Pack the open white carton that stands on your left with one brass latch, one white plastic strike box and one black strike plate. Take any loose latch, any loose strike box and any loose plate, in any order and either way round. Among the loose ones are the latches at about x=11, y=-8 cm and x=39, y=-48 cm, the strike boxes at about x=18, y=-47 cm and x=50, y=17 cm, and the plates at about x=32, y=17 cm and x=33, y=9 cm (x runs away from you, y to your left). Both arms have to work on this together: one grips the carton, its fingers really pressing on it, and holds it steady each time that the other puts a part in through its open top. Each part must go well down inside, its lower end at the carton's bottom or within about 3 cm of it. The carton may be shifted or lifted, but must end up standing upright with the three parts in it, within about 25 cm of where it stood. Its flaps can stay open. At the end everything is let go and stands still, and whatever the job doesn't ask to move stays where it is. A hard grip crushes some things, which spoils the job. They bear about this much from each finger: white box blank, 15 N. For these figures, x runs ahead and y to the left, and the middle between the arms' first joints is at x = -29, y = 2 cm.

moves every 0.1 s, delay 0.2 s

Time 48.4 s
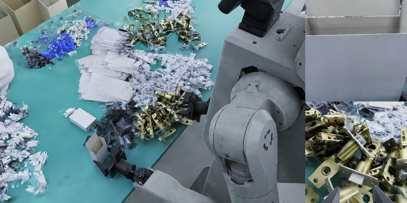C552 R527756438421553532524478595033e654703485 L442770391415509552553499585070e574734302

R499499503 L501503500
R499499503 L501503499
R499499502 L501502499
R499499502
hold
hold
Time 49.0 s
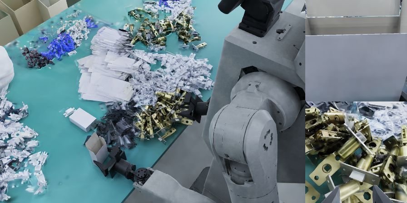C552 R527756438421552532524478594033e654703484 L442770391415509553553500585070e574734302

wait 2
R499505501501502501500
R498509501501504503500
R498515499501505503500
R501520494500505502500
R500519495500506503500
R500517496500506503500
R500514495500506501500
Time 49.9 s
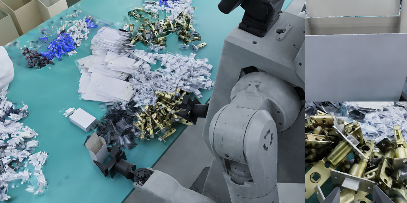C552 R525760441421546541533476591033e656709476 L442770391415509553553500585070e574734302

R500511495500506500500e512521457
R500507495500504500500e513516462
R503507492
R504507492
R501503498e509505480
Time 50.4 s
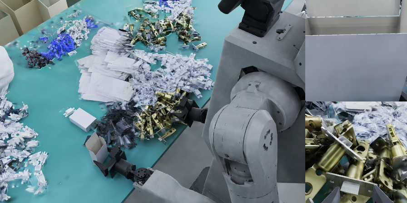C552 R523762442424541550544476586033e660718460 L442770391415509553553500585070e574734302

R500502500e511506474
R504505498499502499500
R502506491
R499502497e508506476
R499502498e508504479
